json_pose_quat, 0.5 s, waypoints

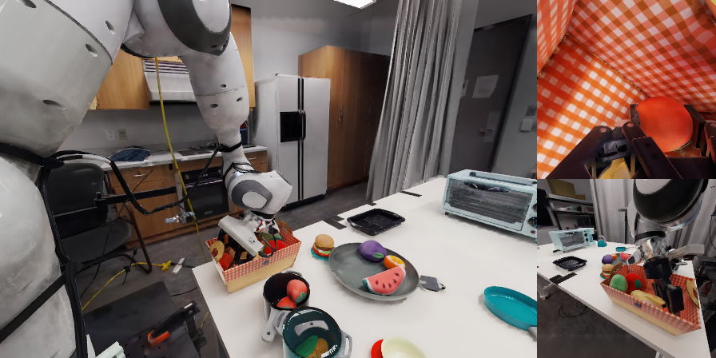R 373 252 35, -43 38 -82, -34 77 54, 41. Camera 114 -322 486, 60 75 -28, 78 -63 -3
{"arm": {"position": [0.373, 0.252, 0.035], "rotation": [0.173, 0.231, -0.925, -0.248], "gripper": 0.041}}

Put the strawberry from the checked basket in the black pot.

{"arm": {"position": [0.378, 0.233, 0.058], "gripper": 0.001}}
